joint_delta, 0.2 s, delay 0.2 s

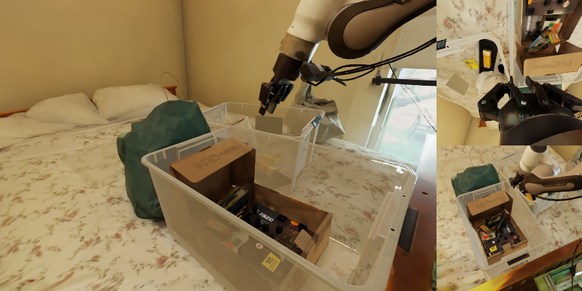R joints 20 -5 4 -127 -8 143 31, 556 237 259, 36 7 -93, 0 100 7, 41. Camera 168 783 441, 68 -60 -42, -66 -75 -1

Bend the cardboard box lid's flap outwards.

R499444564406358593654499
